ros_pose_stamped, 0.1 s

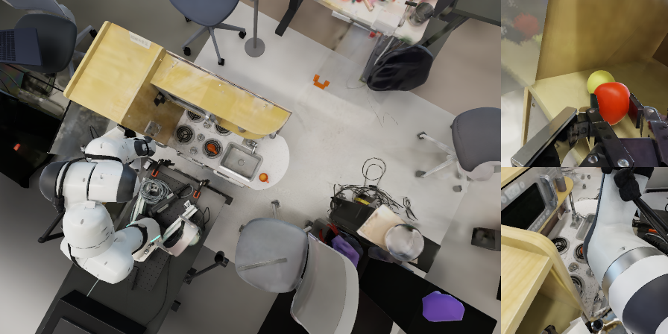R 477 418 218, 64 72 -26, 76 -57 30, 37. Camera 492 -351 1275, 7 4 -100, 49 -87 0
pose: {position: {x: 0.4769, y: 0.4183, z: 0.2181}, orientation: {x: -0.664, y: -0.437, z: -0.586, w: 0.157}}
gripper: {position: 0.0370}

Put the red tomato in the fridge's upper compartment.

pose: {position: {x: 0.4983, y: 0.4168, z: 0.2130}, orientation: {x: -0.676, y: -0.419, z: -0.590, w: 0.141}}
gripper: {position: 0.0004}
